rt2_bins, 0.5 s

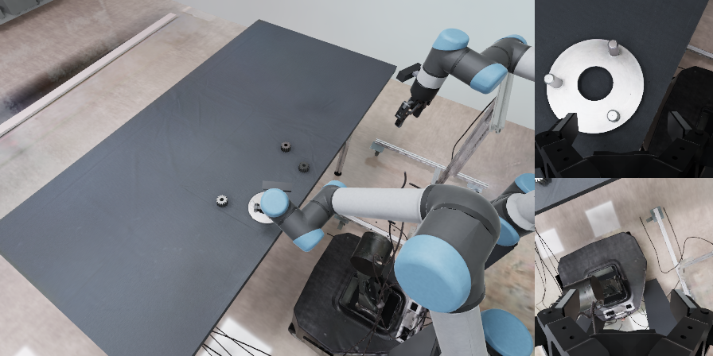R 433 -229 307, 7 4 -100, -36 -93 -6, 85. L 676 185 76, 20 -39 -90, -89 -46 0, 85. Camera 368 709 1081, 33 -50 -80, -84 -55 0

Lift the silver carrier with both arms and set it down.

0 214 184 88 131 104 219 0 128 128 128 128 128 128 0
